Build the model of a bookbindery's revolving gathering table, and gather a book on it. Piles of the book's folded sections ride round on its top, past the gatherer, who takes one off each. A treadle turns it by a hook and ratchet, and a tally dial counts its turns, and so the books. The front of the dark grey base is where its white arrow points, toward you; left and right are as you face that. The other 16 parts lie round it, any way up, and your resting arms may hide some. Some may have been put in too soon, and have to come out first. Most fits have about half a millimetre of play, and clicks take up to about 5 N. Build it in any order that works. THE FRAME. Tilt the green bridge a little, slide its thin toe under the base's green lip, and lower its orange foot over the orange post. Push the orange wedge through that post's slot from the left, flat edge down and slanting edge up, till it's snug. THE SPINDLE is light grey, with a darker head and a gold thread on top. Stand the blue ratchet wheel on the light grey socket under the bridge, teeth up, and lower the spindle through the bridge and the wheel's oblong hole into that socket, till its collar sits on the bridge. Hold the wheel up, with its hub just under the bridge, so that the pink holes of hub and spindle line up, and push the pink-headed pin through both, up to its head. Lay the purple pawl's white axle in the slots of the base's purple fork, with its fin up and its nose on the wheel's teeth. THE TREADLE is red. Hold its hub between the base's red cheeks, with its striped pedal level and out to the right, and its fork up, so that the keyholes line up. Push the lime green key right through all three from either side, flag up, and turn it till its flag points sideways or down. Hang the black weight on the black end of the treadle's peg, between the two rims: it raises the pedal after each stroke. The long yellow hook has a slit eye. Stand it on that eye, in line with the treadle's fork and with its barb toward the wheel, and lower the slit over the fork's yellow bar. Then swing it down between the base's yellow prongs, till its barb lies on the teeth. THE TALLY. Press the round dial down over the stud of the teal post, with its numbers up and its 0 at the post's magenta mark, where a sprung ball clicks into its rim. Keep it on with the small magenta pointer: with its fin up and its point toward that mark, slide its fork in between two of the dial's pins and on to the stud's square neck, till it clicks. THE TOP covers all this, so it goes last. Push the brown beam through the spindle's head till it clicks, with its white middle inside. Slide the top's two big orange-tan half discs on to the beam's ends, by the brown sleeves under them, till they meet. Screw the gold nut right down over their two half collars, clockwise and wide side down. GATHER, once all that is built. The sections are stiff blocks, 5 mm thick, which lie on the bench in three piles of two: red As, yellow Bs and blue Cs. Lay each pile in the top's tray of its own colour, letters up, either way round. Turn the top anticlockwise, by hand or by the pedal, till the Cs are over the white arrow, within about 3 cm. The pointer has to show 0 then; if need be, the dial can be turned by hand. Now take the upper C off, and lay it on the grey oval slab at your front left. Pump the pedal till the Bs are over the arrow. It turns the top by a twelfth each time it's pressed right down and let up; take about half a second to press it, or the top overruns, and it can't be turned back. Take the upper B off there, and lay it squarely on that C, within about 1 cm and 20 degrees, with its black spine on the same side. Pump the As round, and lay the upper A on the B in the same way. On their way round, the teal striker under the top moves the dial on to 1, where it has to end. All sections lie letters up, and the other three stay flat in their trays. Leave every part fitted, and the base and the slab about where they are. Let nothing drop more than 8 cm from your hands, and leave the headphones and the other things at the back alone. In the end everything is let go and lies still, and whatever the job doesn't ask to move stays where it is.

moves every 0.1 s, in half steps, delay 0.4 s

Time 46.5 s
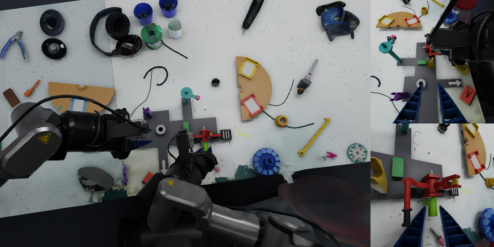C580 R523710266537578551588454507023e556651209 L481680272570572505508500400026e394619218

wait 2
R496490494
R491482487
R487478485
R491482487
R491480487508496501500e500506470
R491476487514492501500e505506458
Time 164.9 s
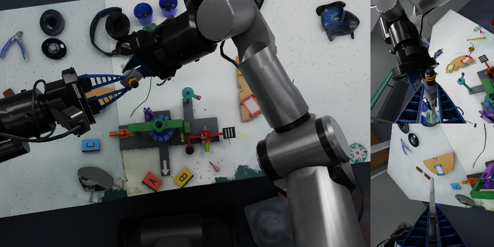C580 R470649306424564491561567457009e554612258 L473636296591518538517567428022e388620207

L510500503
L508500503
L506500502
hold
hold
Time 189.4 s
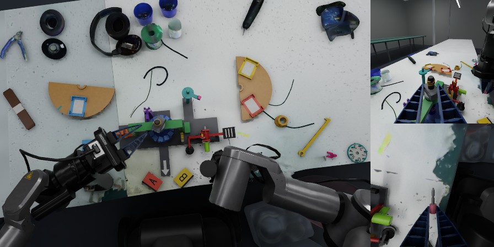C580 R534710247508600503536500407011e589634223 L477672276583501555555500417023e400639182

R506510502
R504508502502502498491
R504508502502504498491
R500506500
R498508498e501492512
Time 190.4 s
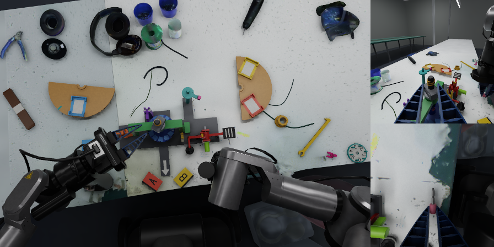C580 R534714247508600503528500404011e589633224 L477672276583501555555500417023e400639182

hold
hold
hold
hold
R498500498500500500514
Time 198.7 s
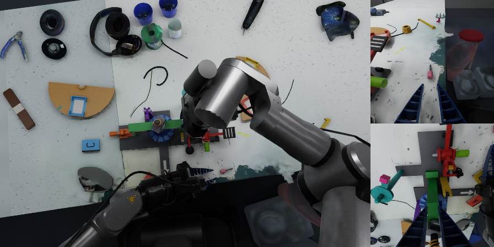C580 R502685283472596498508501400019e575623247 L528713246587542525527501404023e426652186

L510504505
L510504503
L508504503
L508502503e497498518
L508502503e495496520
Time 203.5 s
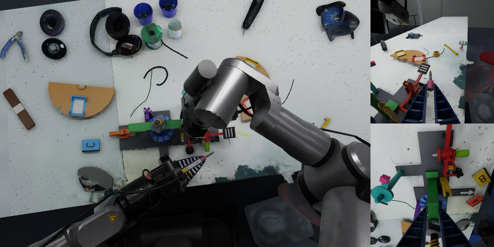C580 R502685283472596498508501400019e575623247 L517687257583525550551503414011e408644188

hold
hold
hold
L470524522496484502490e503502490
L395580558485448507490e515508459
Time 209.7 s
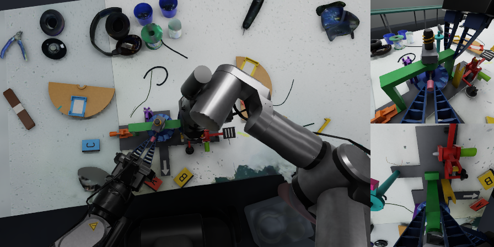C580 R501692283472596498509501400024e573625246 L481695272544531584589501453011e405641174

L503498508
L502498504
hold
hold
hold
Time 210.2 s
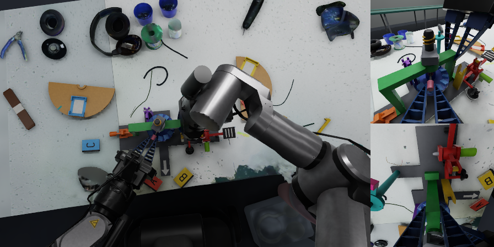C580 R501692283472596498509501400024e573625246 L481695273544531584589501454011e406642175

L504500504
L504500506502500498490
L503500508
L502500506
L504500506
L506500506
L505500508
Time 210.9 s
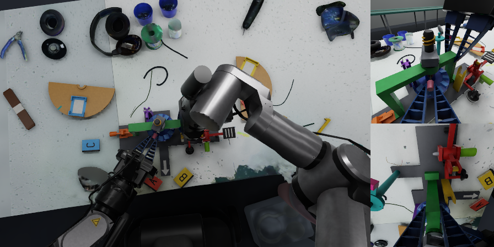C580 R501692283472596498509501400024e573625246 L482695274544530584589500454011e406643176

L504500506
L504500506500498500490
L504500506
L506500506
L504500506
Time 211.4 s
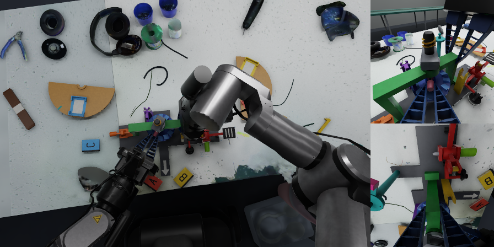C580 R501692283472596498509501400024e573625246 L483695276544530584589500454011e407643177

hold
hold
hold
hold
R500500500500500500516 L502498502502500500514
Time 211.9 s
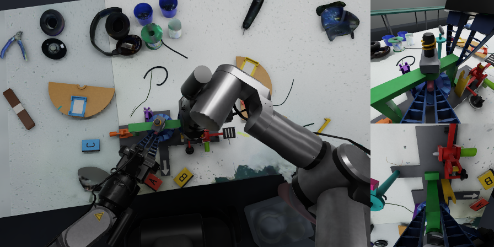C580 R501692283472596498509501400024e573625246 L483695277543530585589500454011e408644178

R500500500500500500516 L502498502502500500508
R502500500498500500511 L500500500
hold
hold
hold
hold
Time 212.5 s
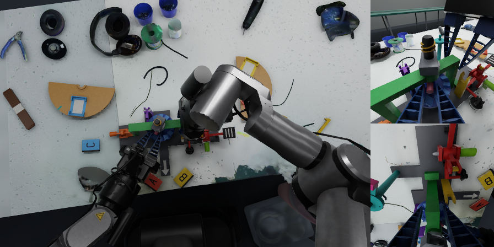C580 R501692283472596498509501400038e573625246 L484695277543530585589501454019e408644178

hold
hold
R502490500 L497496492
R504478500 L491494483
R508474503 L489492481
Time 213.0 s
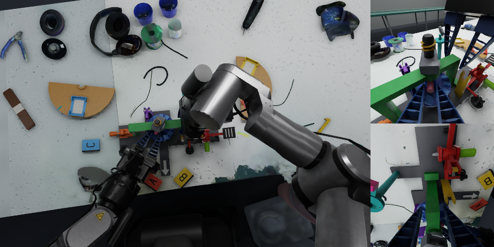C580 R501692283472596498509500400038e573625246 L483695277543530585589501454019e408644177

R508478503 L489492483
R506488502 L495494492
R506484502 L495490492
R510476501 L493482487
R510470503 L491480483
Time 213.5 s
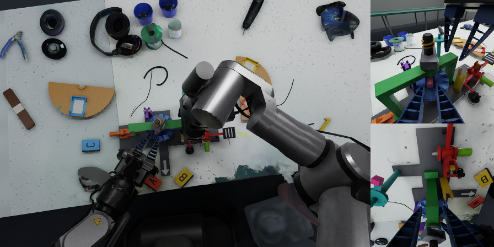C580 R501688283472596497509500400038e574624247 L482694274544530585589501454019e407643175

R508478503 L495486488
R504490502 L497492492
L498492494
L498492494
L498492494
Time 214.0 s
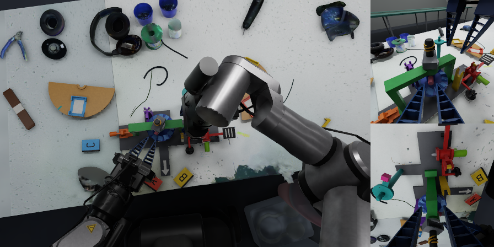C580 R503683283472596497509500400038e576622247 L480691271543530585589501454019e404641173

L498494494
L498494496
L498492496
Re506490504 L498492494
Re506490504 L498492494
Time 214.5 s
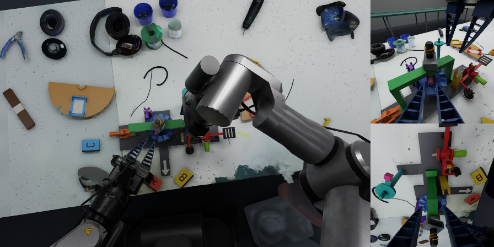C580 R503682283472596498509500400038e576621247 L480689270543530585589501454019e403639172

L498494494
L498494496
L498498496
hold
hold
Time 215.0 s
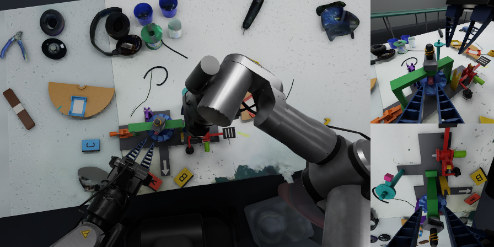C580 R503682283472596498509500400038e577620248 L479687269543530585589501454019e401638172

hold
hold
hold
R506502504500504500500e502500498
R521510514496518498500e508502495
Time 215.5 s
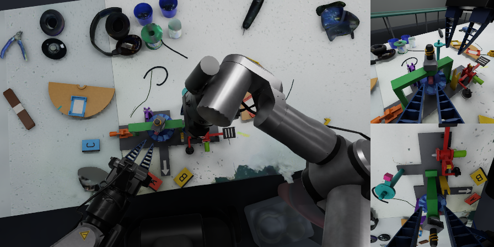C580 R503682283472596498509500400038e577620248 L479687269543530585589501454019e401638171

R542520523492536497500e517504487
R568530533488552497500e528508480
R592540537484564497500e534508472
R615546539480576495500e540508469
R638552536478586492500e545506463
R656554530480594493500e547504459
R673556519481598491500e550502454
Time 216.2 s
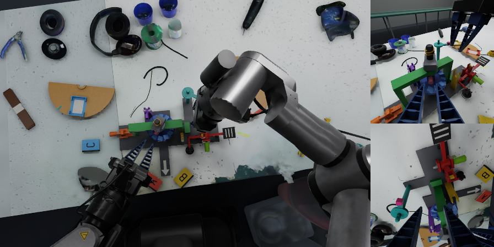C580 R513686289473596500479494402038e581621245 L479687269543530585589501454019e401638171

R686554504481600489500e548500453
R691548492483600489500e546496453
R694542478483596489500e544492453
R691534466485592487500e541488457
R678526457489586485500e537488457
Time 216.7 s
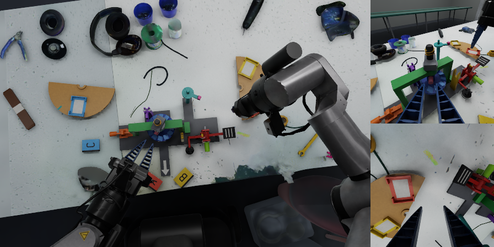C580 R550698297480598503413484453038e592621236 L479687269543530585589501454019e401638171

R662518450491578485500e533488460
R642510450493566487500e529488466
R618506456497554490500e522488472
R585502464499540492500e516490477
R550502474496522496500e509494487
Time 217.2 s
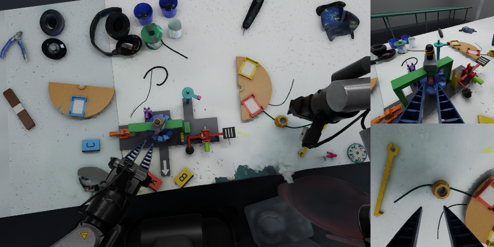C580 R597706291493600502407493536038e602619226 L479687269543530585589501454019e401638171

R521502488498508498500e502498496
R506502494
R502500496
R504502496
R502502496
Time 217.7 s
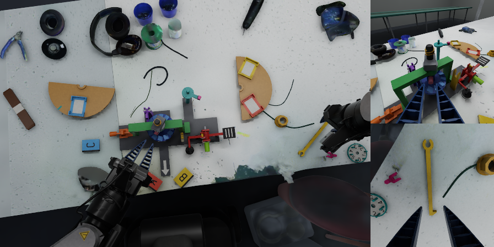C580 R619707283501600501426500567038e606617220 L479687269543530585589501454019e401638171

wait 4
R500508500500500500479
R500514500498500500479
R498518500498500500489
R496516504
R498514502
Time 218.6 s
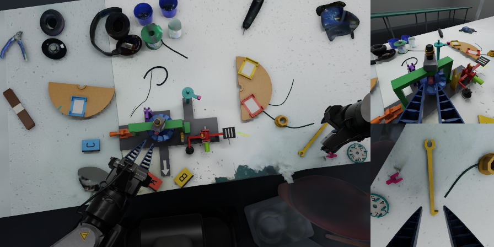C580 R620707283501600501426500567034e606617220 L479687269543530585589501454019e401638171

R498508502
R498508504
R496510504
R496510502
R496510502500498502500
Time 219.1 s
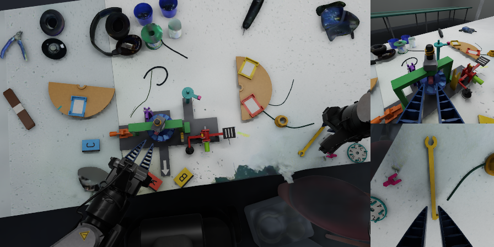C580 R620711282502600500426501568018e605618221 L479687269543530585589501454019e401638171

R498510502
R496510504
R496508504
R496508502
R496510502
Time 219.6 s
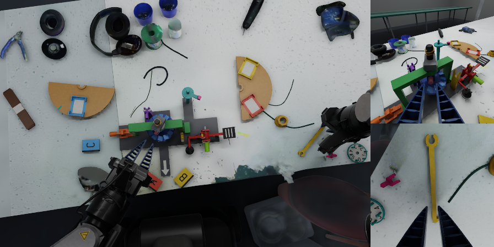C580 R620713282501600500426501567018e604619222 L479687269543530585589501454019e401638171

R496510502
R496510502
R498510504
R496506502
R496502504
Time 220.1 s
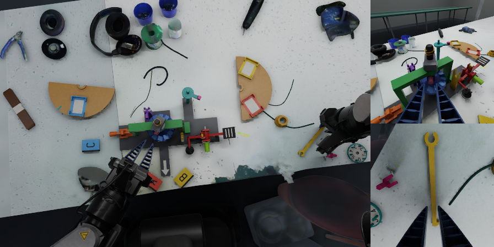C580 R620715282501600500426501567018e603620223 L479687269543530585589501454019e401638171

hold
hold
hold
hold
hold
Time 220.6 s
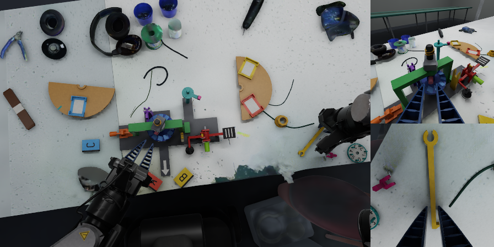C580 R620717283501600500426501567018e602621223 L479687269543530585589501454019e401638171

hold
R500500500500500500483
R500500500498500500483
R500500500498500500494
R498500500500500500494
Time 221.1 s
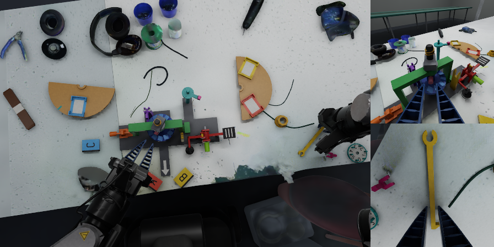C580 R620717283501600500426501567018e602621224 L479687269543530585589501454019e401638171

R500500498500500500494
hold
hold
hold
hold
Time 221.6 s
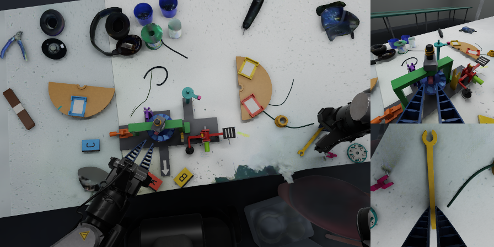C580 R619717283501600500426501567008e602621224 L479687269543530585589501454019e401638171

R502488498
R500476500
R500480500
R500480500
R500476498
R500480502
R500492500
hold
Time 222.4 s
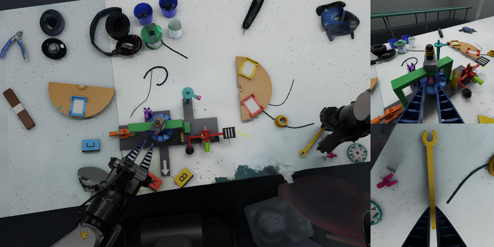C580 R620713283501600500426501567008e603619223 L479687269543530585589501454019e401638171

hold
hold
hold
R485496509502496502494e498500504
R447486536506486506494e493502512
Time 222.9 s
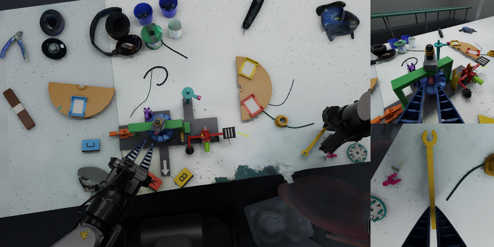C580 R620710283501600500426501567008e604618222 L479687269543530585589501454019e401638171

R393470568509472511494e484504525
R335450594515458515494e475504536
R292428601521448520494e471502544
R263406591525438520494e466500550
R246384570527432518494e460496555
R242370539527428516494e456492559
R253364506529426514494e454486559
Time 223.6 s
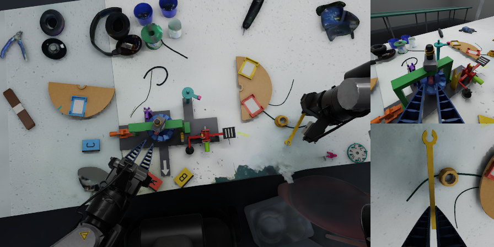C580 R595703296492599506413490548008e601618227 L479687269543530585589501454019e401638171

R275366475529426510494e454484555
R307376452528430506494e454480551
R342392440526438504494e459480545
R380414439524450502494e465480536
R416438448518462501494e472484526
